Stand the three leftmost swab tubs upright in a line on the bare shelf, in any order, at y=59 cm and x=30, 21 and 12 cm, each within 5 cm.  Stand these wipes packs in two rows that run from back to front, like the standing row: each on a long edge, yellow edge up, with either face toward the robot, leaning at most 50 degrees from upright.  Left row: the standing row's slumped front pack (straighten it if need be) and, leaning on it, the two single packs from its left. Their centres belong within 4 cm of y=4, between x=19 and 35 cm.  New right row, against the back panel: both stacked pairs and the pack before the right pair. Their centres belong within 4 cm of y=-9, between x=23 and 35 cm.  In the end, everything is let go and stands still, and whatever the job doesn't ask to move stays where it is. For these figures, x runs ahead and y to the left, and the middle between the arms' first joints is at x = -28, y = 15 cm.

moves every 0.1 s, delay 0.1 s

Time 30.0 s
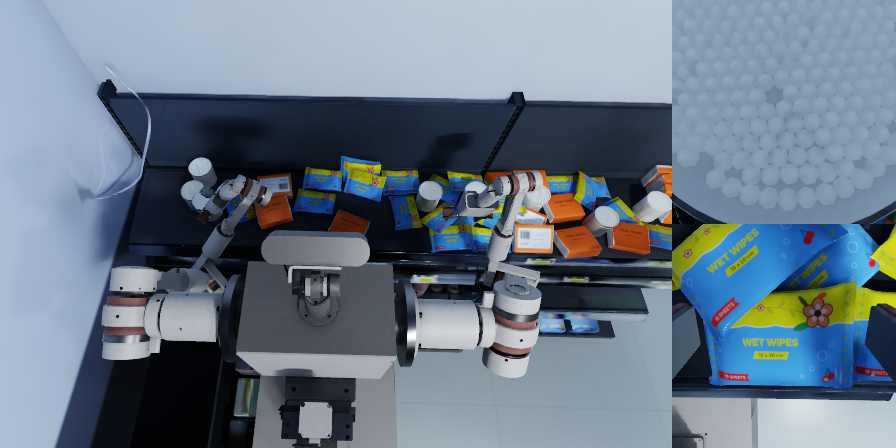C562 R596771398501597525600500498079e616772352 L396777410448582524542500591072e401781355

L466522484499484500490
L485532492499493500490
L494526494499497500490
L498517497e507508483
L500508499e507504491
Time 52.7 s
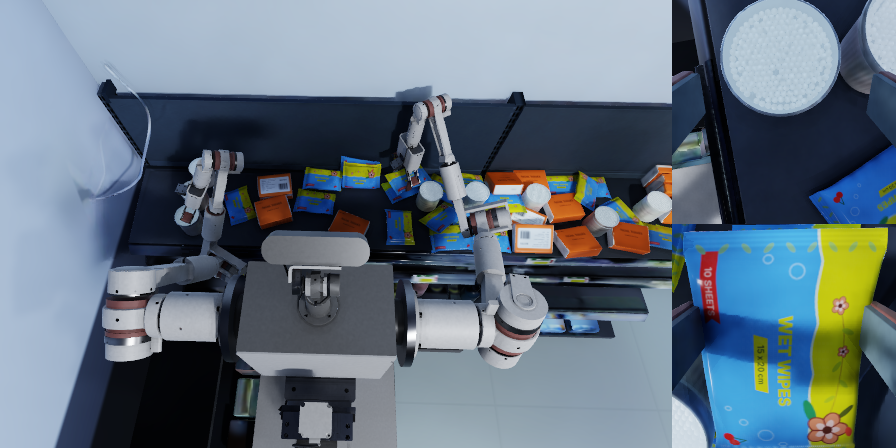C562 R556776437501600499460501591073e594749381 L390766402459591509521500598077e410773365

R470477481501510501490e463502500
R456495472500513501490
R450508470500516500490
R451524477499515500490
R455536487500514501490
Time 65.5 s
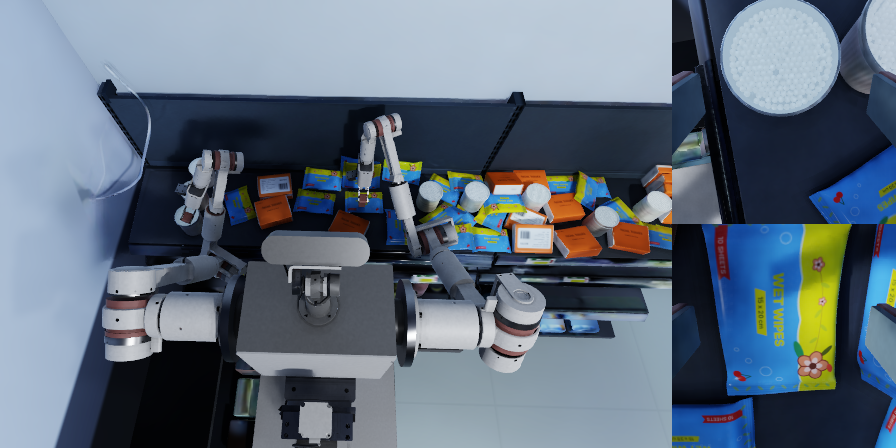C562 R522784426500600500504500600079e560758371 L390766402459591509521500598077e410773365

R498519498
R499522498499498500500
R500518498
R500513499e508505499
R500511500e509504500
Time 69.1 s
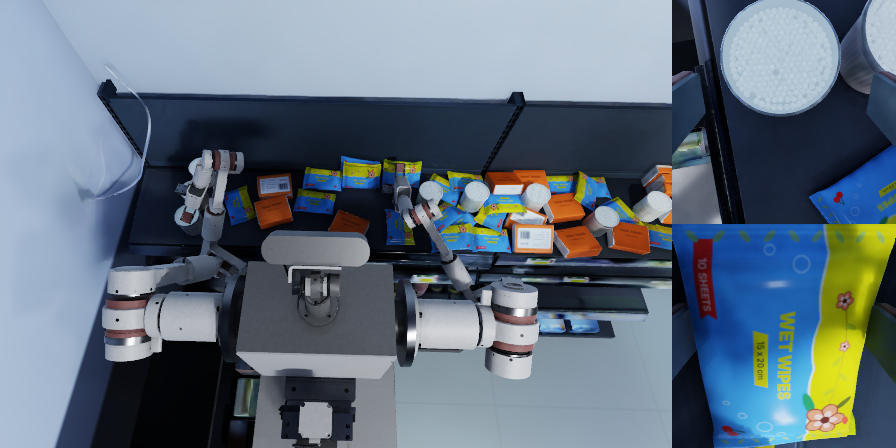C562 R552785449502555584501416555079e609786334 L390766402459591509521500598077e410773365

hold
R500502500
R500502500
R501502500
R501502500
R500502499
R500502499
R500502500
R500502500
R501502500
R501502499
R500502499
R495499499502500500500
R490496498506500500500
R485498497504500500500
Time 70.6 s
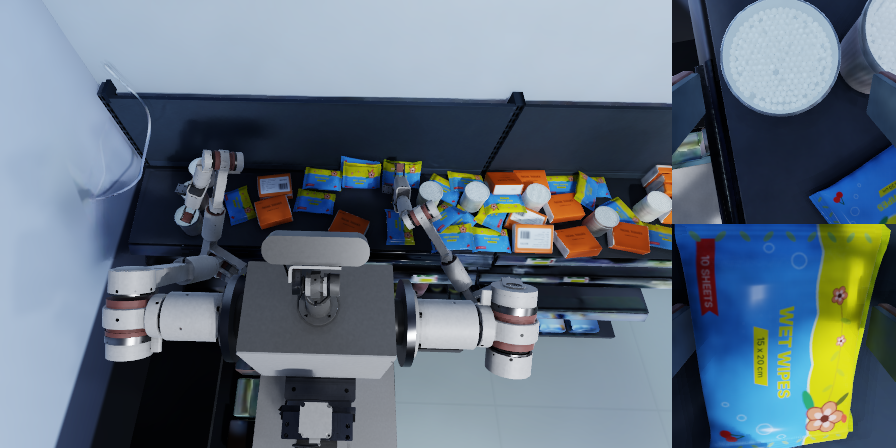C562 R552784449503552585501415552080e608786333 L390766402459591509521500598077e410773365

R483501496502500500500
R493498493
R506498488501500500500
R519497494503500500500
R527497500504500500500
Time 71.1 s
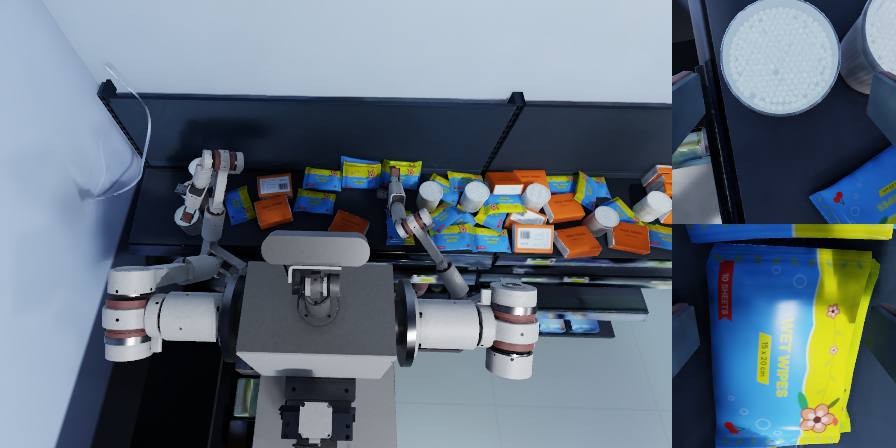C562 R549784446503548587501413548079e607787330 L390766402459591509521500598077e410773365

R519499506
R506501510
R501500511
R500500511
R500498501497500500500
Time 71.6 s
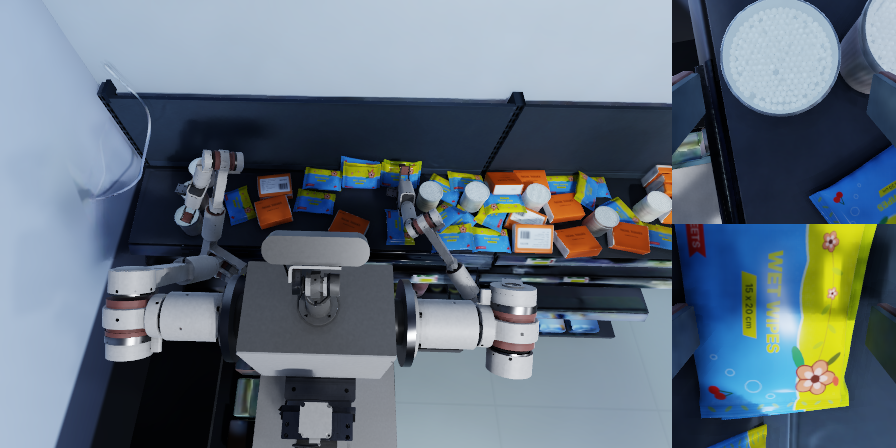C562 R556784449504546589501411546079e614786329 L390766402459591509521500598077e410773365

R500495492494500500500
R499490488490500500500
R499486486488500501500
R498484489491500501500
R499487492492500500500
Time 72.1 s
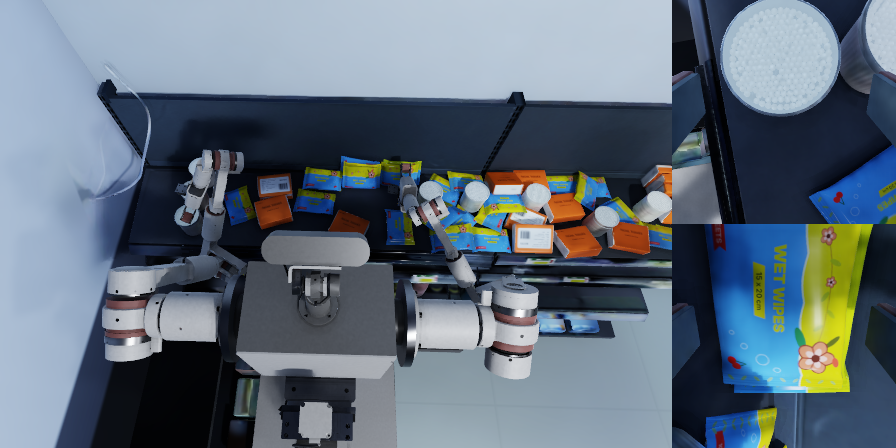C562 R556781444504560580501420560079e609784337 L390766402459591509521500598077e410773365

R499492497496500500500
R499496501
hold
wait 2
R500500496498504502500
R500501492496508504500
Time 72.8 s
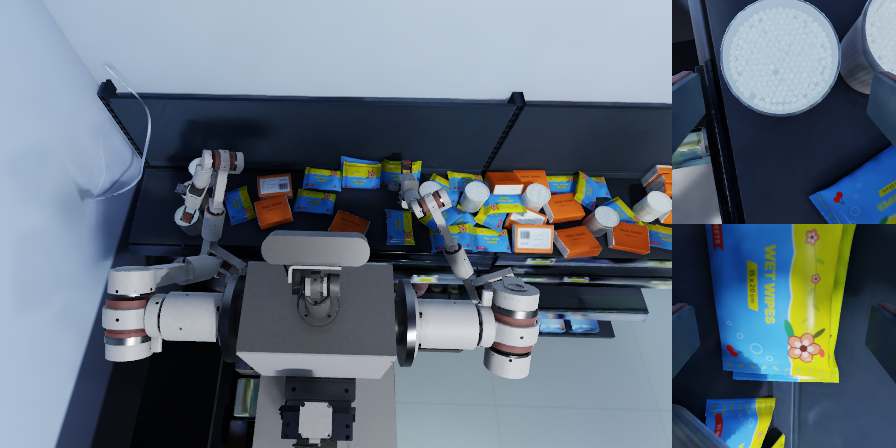C562 R556778442504565576503424565079e605782343 L390766402459591509521500598077e410773365

R499502486493516509500
R499503479489524512500
R496503476488527513500
R496502475488528514500
R496503474487528514500
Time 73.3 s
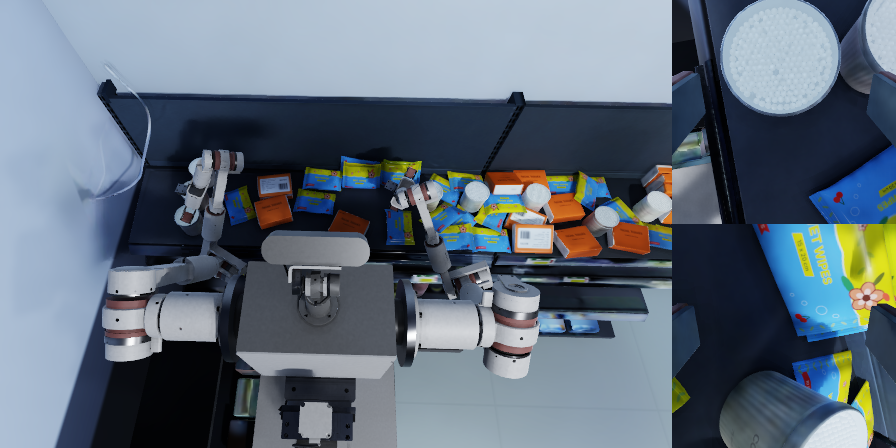C562 R556780431518579558544440567079e587781348 L390766402459591509521500598077e410773365

R496503475487528514500
R496503475487528515500
R496503474487528515500e476488510
R497503474487529514500e482489509
R498503475486529513500
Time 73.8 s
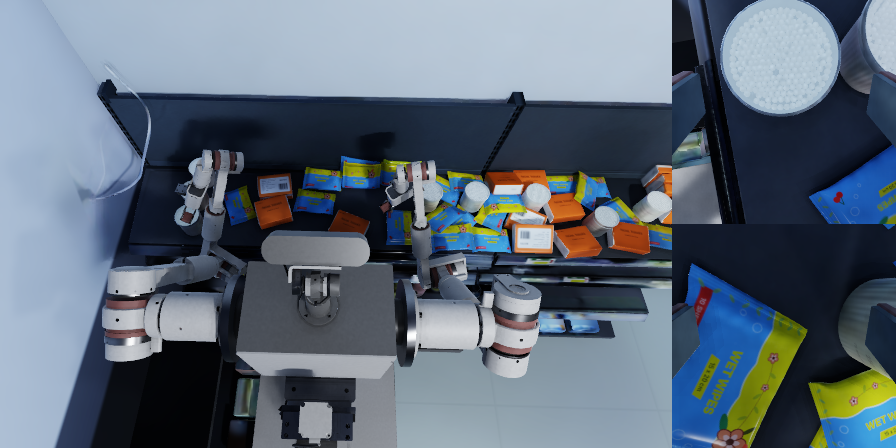C562 R555782417517595526588474539079e568776354 L390766402459591509521500598077e410773365

R498503476487527513500
R498503478488525513500
R498502484492518509500e497498501
R498501490495511506500e504500501
R499500496498504503500
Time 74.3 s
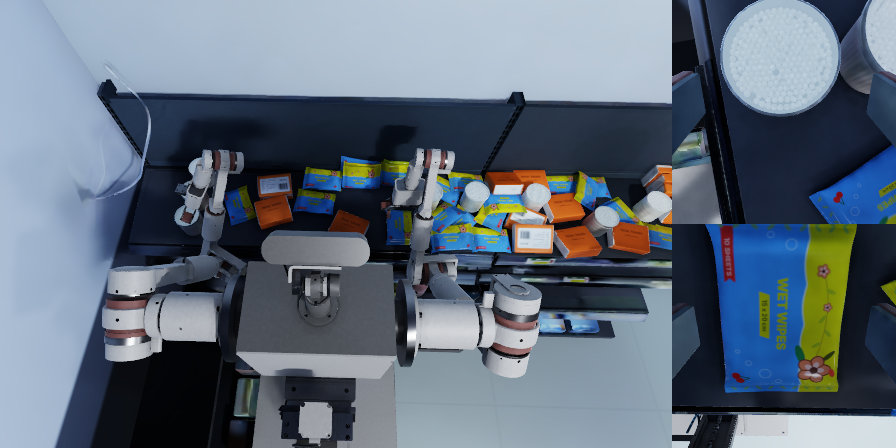C562 R553783405501600501600499499079e561773355 L390766402459591509521500598077e410773365

hold
hold
hold
R501508501500499499500
R501515503
R500519502499498500500
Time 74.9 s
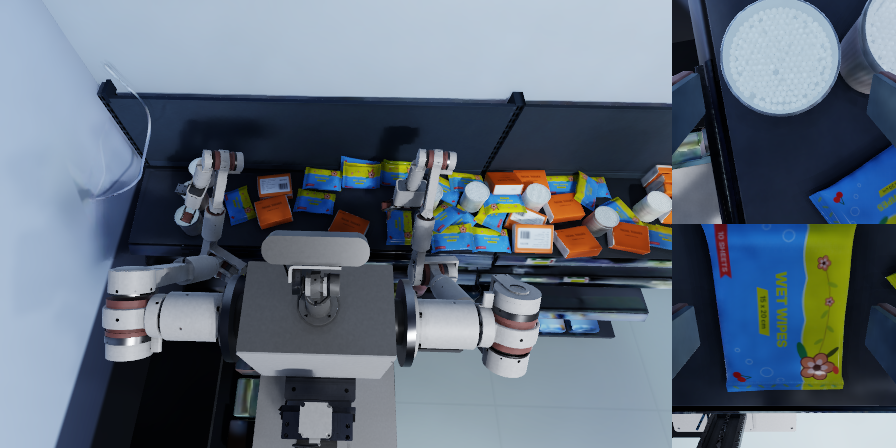C562 R553785405500600500600500497079e562774354 L390766402459591509521500598077e410773365

R500521501e510510490
R501518499e511509492
R502514499
R500511500
R500510499
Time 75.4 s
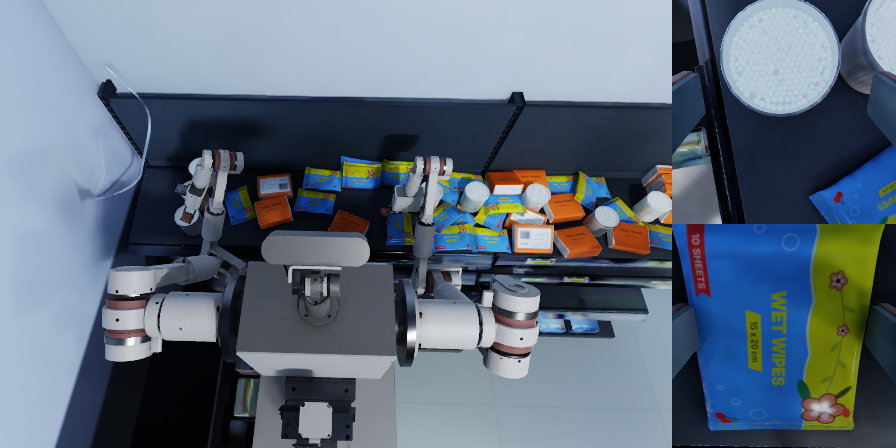C562 R553794406499600500600501499079e565778349 L390766402459591509521500598077e410773365

R500504499500500499485
R500499500500500499485e508500503
R500498500500500500488e508500504
R501500500500500500491
R500494500500500500492
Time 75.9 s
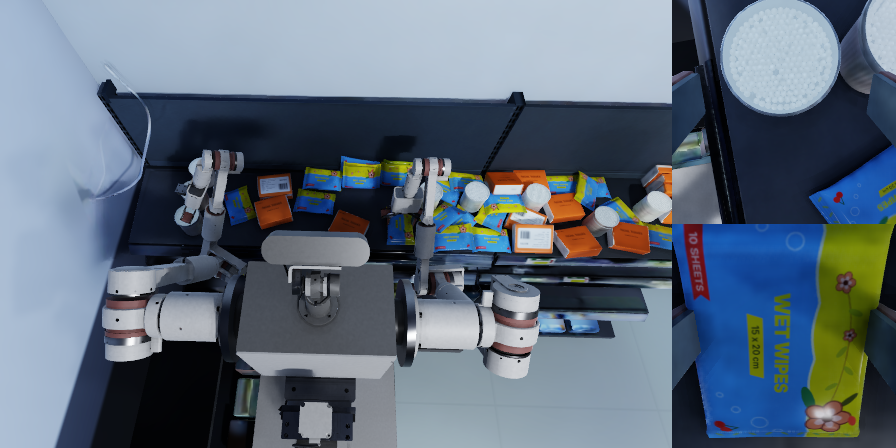C562 R553795406500600500600500499073e567778349 L390766402459591509521500598077e410773365

R500487500500500500492
R500485501
R500485501
R500491501
R500498501e505499503
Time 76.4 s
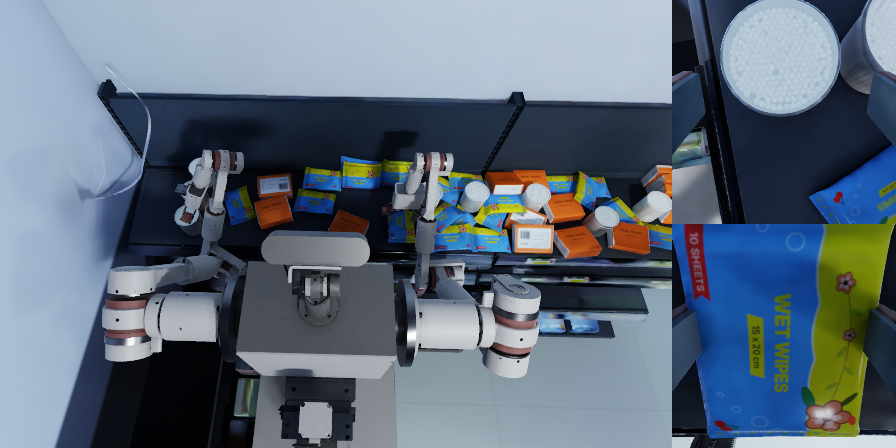C562 R554790406500600499600500499073e567776353 L390766402459591509521500598077e410773365

Re505500502
hold
hold
hold
R500491502502497498490
R500481504504493497490
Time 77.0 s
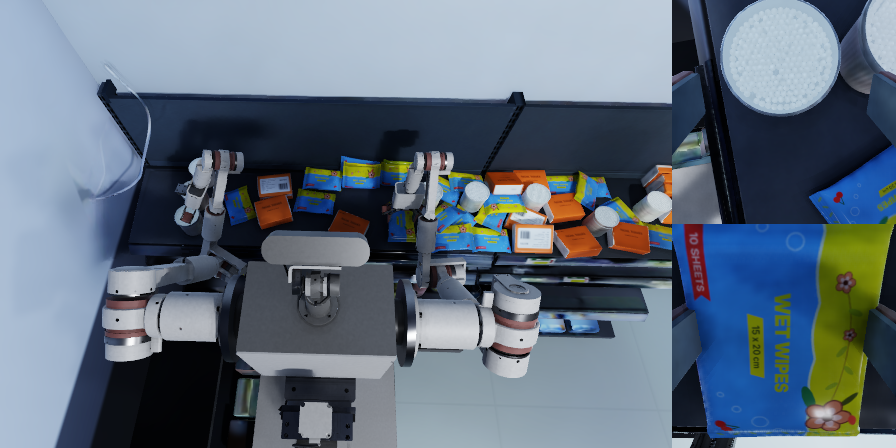C562 R553789406501600500600499500072e568775355 L390766402459591509521500598077e410773365

R501463509508486493490
R501448514511481490490
R502448524514476487490
R502453532516472485490
R503470538517471484490
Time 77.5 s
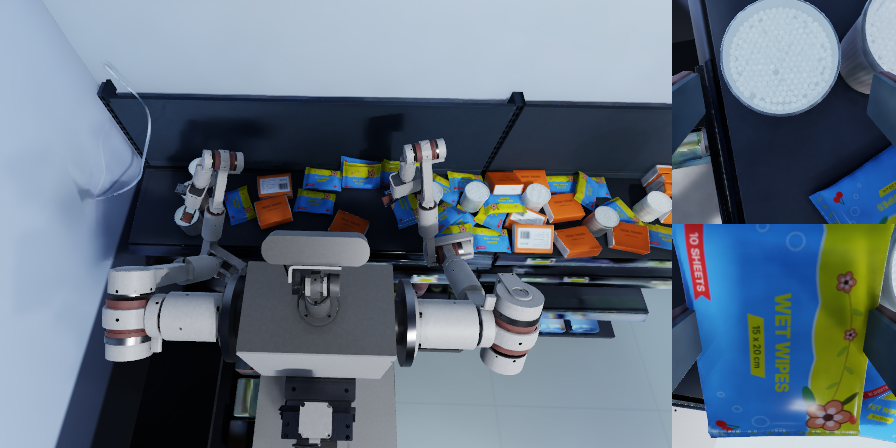C562 R554767413515597521592479533072e574766367 L390766402459591509521500598077e410773365

R503486543517471484490
R503495544516472484490
R503499544516472484490
R504504538516471484490
R504507532516471483490
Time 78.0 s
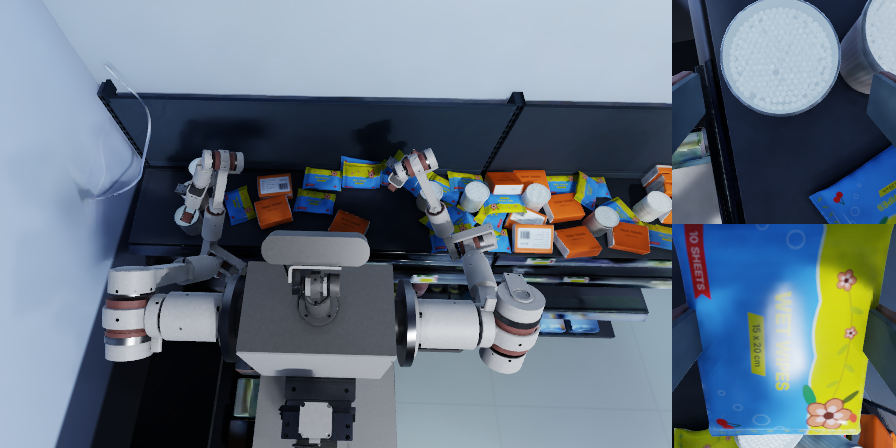C562 R555761438519577561550439562072e592764369 L390766402459591509521500598077e410773365

R504512521515472484490
R504517513514473485490
R505532505509483490490
R506546499504493494490
R502543494501497497490
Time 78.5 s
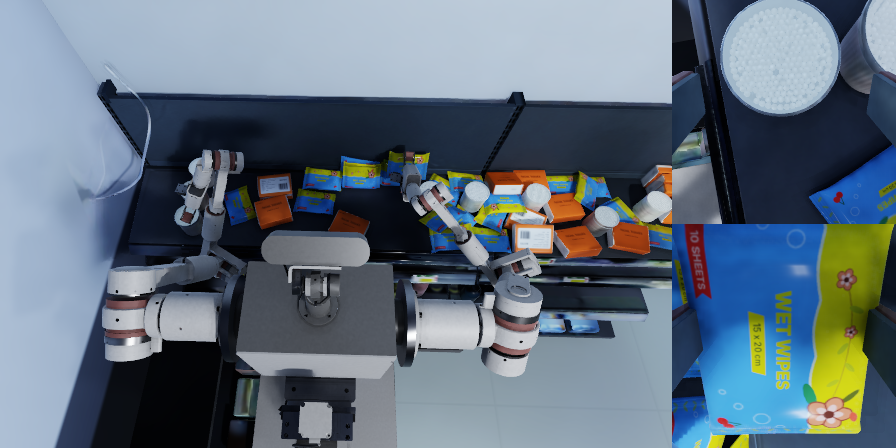C562 R556770447503556583503417556072e620772352 L390766402459591509521500598077e410773365

R500535491
R497526494499500500514
R497520497499500500507
R498513500500500500505
R499509502
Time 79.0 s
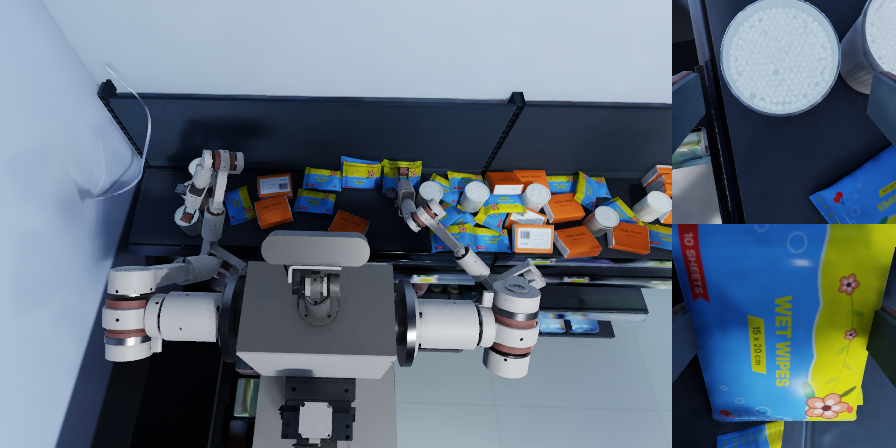C562 R554785445502556583501417556077e623777342 L390766402459591509521500598077e410773365

R500505501
R501503499e497503496
R500502499e497503497
R500503499
R500502499
